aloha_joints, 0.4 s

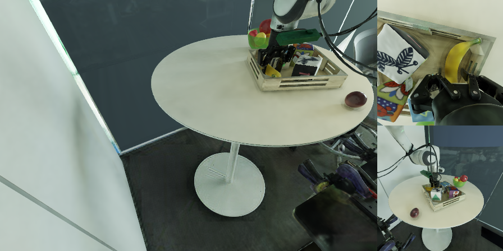R joints -5 31 2 -107 0 138 15, 641 -35 27, 0 1 -100, 29 96 1, 65. Camera 138 565 427, 67 -26 -70, -43 -90 -7
[-0.094, 0.544, 0.040, -1.866, -0.005, 2.406, 0.268, 0.73]

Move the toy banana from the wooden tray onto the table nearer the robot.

[-0.093, 0.536, 0.041, -1.882, -0.030, 2.410, 0.254, 0.73]
